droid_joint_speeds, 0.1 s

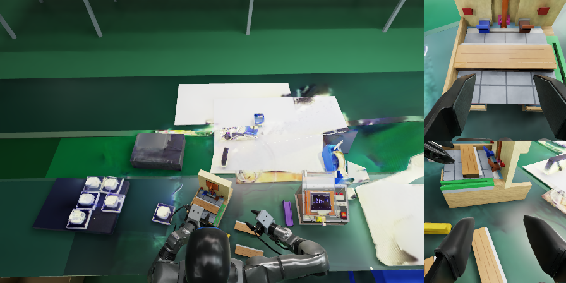R joints -42 -98 87 -15 60 -37 13, 237 -163 126, 57 71 -41, 80 -60 6, 51. L joints -15 22 -19 -37 -38 64 23, 273 46 96, 74 -35 -57, -43 -90 0, 59. Camera -97 -6 1178, 57 0 -82, -1 -100 -1

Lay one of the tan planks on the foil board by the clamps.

[0.08, 0.13, 0.06, 0.31, 0.06, -0.34, 0.12, 0.36, -0.01, 0.00, 0.01, 0.00, 0.00, 0.01, 0.00, 0.27]
